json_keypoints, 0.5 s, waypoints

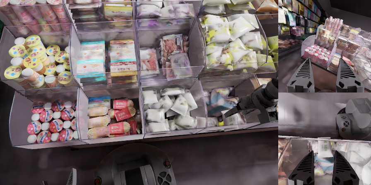R 308 -559 157, -4 1 -100, 7 100 1, 88. L 214 271 231, 93 2 -35, 14 -94 30, 119. Base. Camera 196 -15 948, 38 -12 -92, -22 -97 3
{"right": {"points": [313.1, -560.3, 277.2, 304.2, -613.0, 157.0, 312.2, -505.3, 157.7]}, "left": {"points": [102.3, 268.0, 273.7, 224.0, 205.1, 251.8, 205.0, 336.4, 210.4]}, "base": [0.0, 0.0, 0.000]}

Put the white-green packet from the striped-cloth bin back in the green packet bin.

{"right": {"points": [313.7, -559.5, 278.8, 304.6, -612.9, 158.7, 312.3, -504.2, 159.2]}, "left": {"points": [102.2, 268.0, 274.0, 223.8, 205.2, 252.0, 204.7, 336.4, 210.6]}}
